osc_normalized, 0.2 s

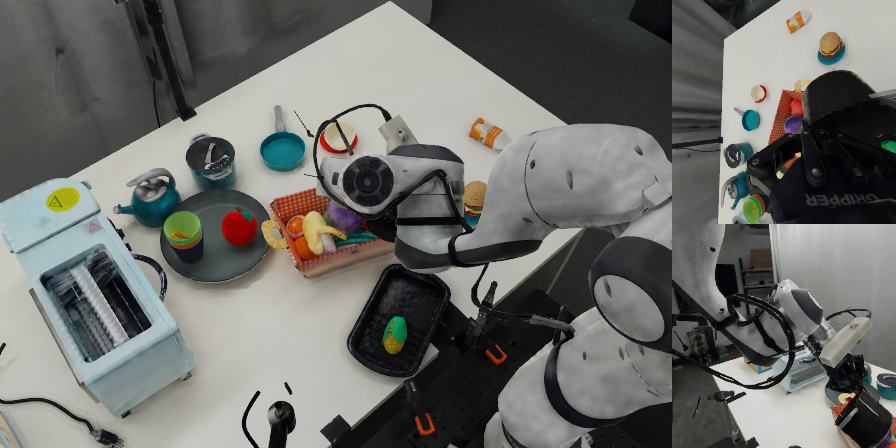R 475 -73 278, 38 -45 -81, -89 5 -45, 6. Camera -29 460 1233, 43 -37 -83, -66 -75 0

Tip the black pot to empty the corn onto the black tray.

[0.197, -0.202, 0.013, 0.194, 0.037, -0.280, 1.00]
